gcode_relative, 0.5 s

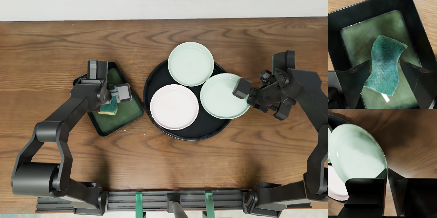R 324 -267 81, 13 12 -98, -44 -88 -17, 0. L 366 251 39, 36 8 -93, 20 -98 -1, 64. Camera 63 34 781, 33 1 -95, 0 -100 0

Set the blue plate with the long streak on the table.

T1 G91 G1 X17.5 Y107.3 Z24.9 A3.8 B0.0 C10.2 S0.0
T2 G91 G1 X-25.0 Y-20.2 Z70.4 A-12.2 B6.5 C6.6 S65.5
